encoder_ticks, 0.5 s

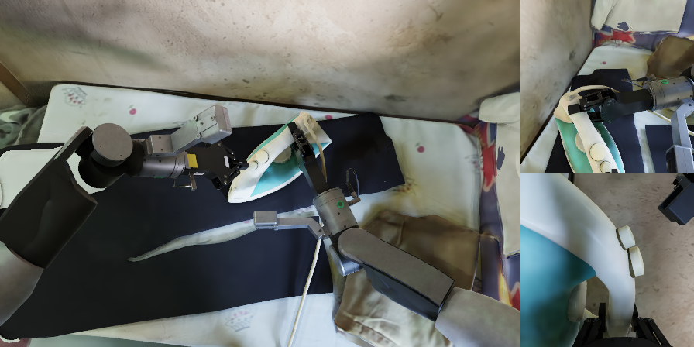R joints 39 36 -84 -90 -31 30 -23, 528 4 110, 88 48 -3, 2 3 100, 28. L joints -32 52 39 -104 -31 36 -48, 440 91 142, 25 -72 -65, -95 -32 0, 0. Camera 171 29 948, 30 3 -95, 11 -99 0
2497,2456,1088,1019,1693,2394,1787,28,1688,2645,2495,865,1697,2461,1496,0

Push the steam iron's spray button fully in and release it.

2497,2458,1088,1016,1697,2397,1793,0,1670,2626,2512,873,1712,2480,1498,0
